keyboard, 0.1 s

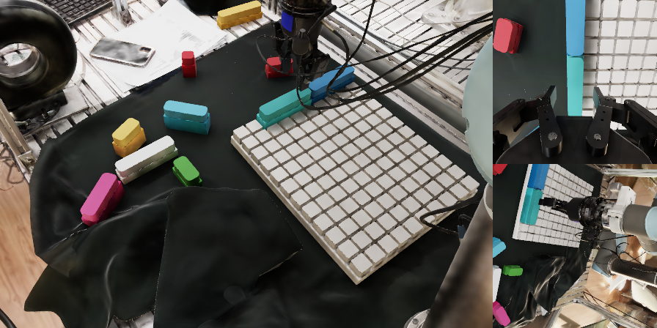R 106 585 657, 0 100 0, 58 0 -81, 56. Camera 716, 1 80 60, 100 -2 0

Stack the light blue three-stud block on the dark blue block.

> a11 f2 w1 e2 x1
